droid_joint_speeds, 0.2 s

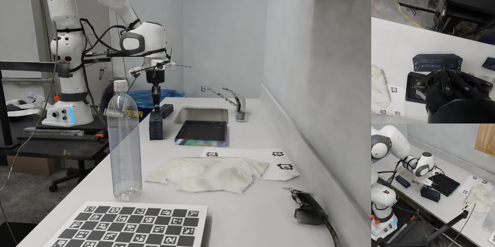R joints 11 -5 -24 -157 -4 154 -19, 388 -81 99, 0 0 -100, -18 98 0, 5. Camera 635 -1264 387, -10 95 -28, 99 11 -1

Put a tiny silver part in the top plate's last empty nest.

[0.01, 0.05, -0.01, -0.01, 0.04, 0.05, -0.03, 1.00]
